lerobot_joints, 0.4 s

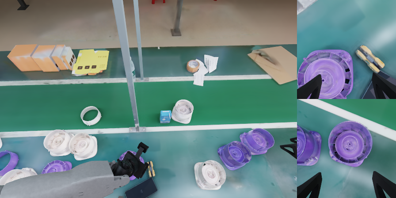R joints -18 -93 69 91 -70 -4 18, 395 -609 202, 48 24 -84, 43 -90 -1, 71. L joints 27 56 -85 -118 74 29 -42, 329 113 130, 38 -23 -90, -55 -84 -2, 70. Torso joints -118. Base. Head 0 55. Camera 162 61 907, 58 1 -82, 0 -100 0
{"right_j1.pos": -18.4, "right_j2.pos": -93.4, "right_j3.pos": 68.7, "right_j4.pos": 91.1, "right_j5.pos": -69.7, "right_j6.pos": -3.6, "right_j7.pos": 18.1, "right_grip.pos": 78, "left_j1.pos": 27.0, "left_j2.pos": 55.9, "left_j3.pos": -84.5, "left_j4.pos": -118.0, "left_j5.pos": 73.8, "left_j6.pos": 29.0, "left_j7.pos": -42.4, "left_grip.pos": 78, "t1.pos": -117.8, "forward.pos": 0.0, "left.pos": 0.0, "turn_left.pos": 0.0, "pan.pos": 0.0, "tilt.pos": 55.1}

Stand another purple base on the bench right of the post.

{"right_j1.pos": -18.4, "right_j2.pos": -93.4, "right_j3.pos": 68.7, "right_j4.pos": 91.1, "right_j5.pos": -69.7, "right_j6.pos": -3.6, "right_j7.pos": 18.1, "right_grip.pos": 80, "left_j1.pos": 25.3, "left_j2.pos": 59.3, "left_j3.pos": -84.3, "left_j4.pos": -118.4, "left_j5.pos": 74.9, "left_j6.pos": 26.1, "left_j7.pos": -41.6, "left_grip.pos": 79, "t1.pos": -117.8, "forward.pos": 0.0, "left.pos": 0.0, "turn_left.pos": 0.0, "pan.pos": 0.0, "tilt.pos": 55.1}
